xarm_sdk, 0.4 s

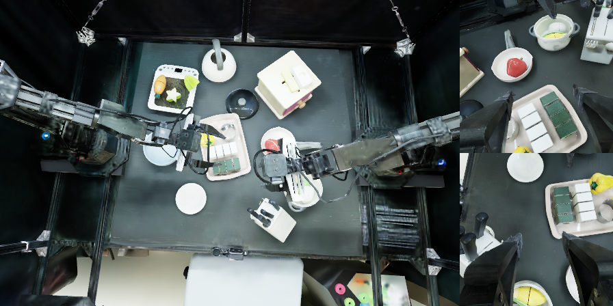R -101 -58 195, -9 64 -77, 99 15 1, 43. L -32 61 169, -8 -89 -46, -98 15 -12, 65. Camera -202 23 888, 23 1 -97, 4 -100 0
right.set_servo_cartesian([-100.5, -57.6, 195.1, 179.1, -39.9, 99.3])
right.set_gripper_position(557)
left.set_servo_cartesian([-31.7, 61.1, 168.8, -164.8, -61.8, -112.3])
left.set_gripper_position(850)

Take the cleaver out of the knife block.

right.set_servo_cartesian([-119.5, -67.3, 227.8, 155.0, -29.3, 139.7])
right.set_gripper_position(335)
left.set_servo_cartesian([5.8, 27.9, 172.4, -165.5, -49.6, -111.5])
